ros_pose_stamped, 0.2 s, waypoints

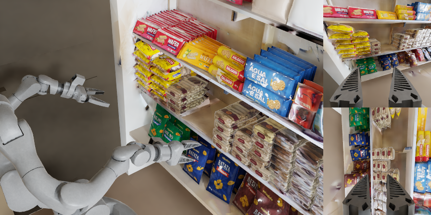R 447 -348 202, 90 3 -44, 44 1 90, 66. L 329 276 189, 86 -23 -45, -26 -97 0, 119. Base. Camera -395 -1314 1308, 47 68 -56, 82 -57 0
right_pose: {position: {x: 0.4467, y: -0.3482, z: 0.2023}, orientation: {x: 0.592, y: 0.607, z: 0.381, w: 0.369}}
right_gripper: {position: 0.0661}
left_pose: {position: {x: 0.3295, y: 0.2759, z: 0.1889}, orientation: {x: 0.844, y: -0.113, z: 0.519, w: 0.069}}
left_gripper: {position: 0.1191}
base: {forward: 0.0000, left: 0.0000, turn_left: 0.000}

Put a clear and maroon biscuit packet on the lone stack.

right_pose: {position: {x: 0.4471, y: -0.3489, z: 0.2022}, orientation: {x: 0.593, y: 0.605, z: 0.383, w: 0.369}}
right_gripper: {position: 0.0663}
left_pose: {position: {x: 0.3295, y: 0.2761, z: 0.1884}, orientation: {x: 0.846, y: -0.109, z: 0.518, w: 0.066}}
base: {forward: 0.0089, left: 0.0047, turn_left: 0.000}
